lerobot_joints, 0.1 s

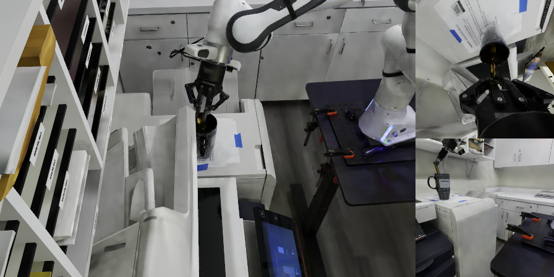R joints 13 14 -12 -109 47 134 -92, 679 107 196, 30 50 -82, -87 48 -2, 18. Camera 746 868 1055, -7 -62 -78, -99 11 0
{"j1.pos": 12.9, "j2.pos": 14.1, "j3.pos": -12.2, "j4.pos": -109.4, "j5.pos": 47.3, "j6.pos": 133.7, "j7.pos": -92.2, "grip.pos": 20}

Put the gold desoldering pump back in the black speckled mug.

{"j1.pos": 14.2, "j2.pos": 14.1, "j3.pos": -12.3, "j4.pos": -111.1, "j5.pos": 44.9, "j6.pos": 137.0, "j7.pos": -91.3, "grip.pos": 0}
